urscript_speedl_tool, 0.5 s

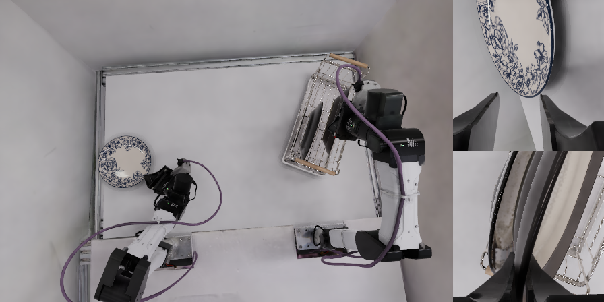R 323 711 200, -9 85 52, 99 15 -6, 6. L -292 943 59, -62 51 59, 47 85 -25, 32. Camera 1031, 0 98 17, 100 0 0

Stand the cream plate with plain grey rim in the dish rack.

speedl(in_tool([-0.028, 0.050, 0.047, 0.04, -0.12, 0.19]), a=5) # right
rq_move(255) # right
speedl(in_tool([-0.016, 0.024, 0.008, -0.02, -0.03, 0.08]), a=5) # left
rq_move(162) # left
